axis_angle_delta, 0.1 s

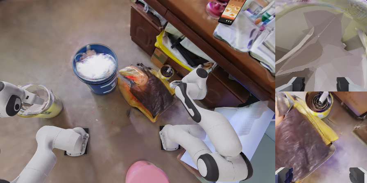R 332 -411 286, 1 0 -100, -2 -100 0, 78. L 252 643 231, 0 1 -100, -26 -96 -1, 42. Camera 33 42 1200, 28 -13 -95, -3 -99 12

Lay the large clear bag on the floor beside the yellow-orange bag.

left position: -0.1 0.0 5.6; rotation: -0.90 0.28 -0.34 0.4; gripper: 4.4
